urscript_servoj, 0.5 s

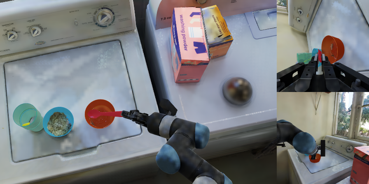R joints -230 -83 132 -113 -29 -34, 489 -38 150, 52 73 -44, -19 -40 -90, 7. Camera 151 -12 1274, 35 -7 -94, -19 -98 0
servoj([-4.0077, -1.4409, 2.3025, -1.9697, -0.5120, -0.5935])
rq_move(233)

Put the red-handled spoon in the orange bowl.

servoj([-3.9831, -1.3561, 2.3504, -2.2157, -0.5416, -0.4981])
rq_move(255)
